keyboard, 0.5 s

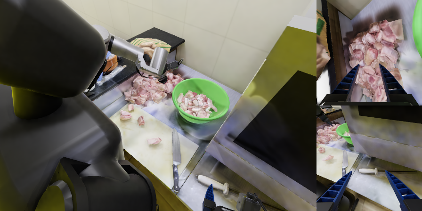R 232 556 77, 26 58 77, 95 0 -32, 102. L 23 619 740, 9 80 60, 50 48 -72, 60. Camera 762, 1 78 63, 100 -1 0

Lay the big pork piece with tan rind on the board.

L> d1 f9 w6
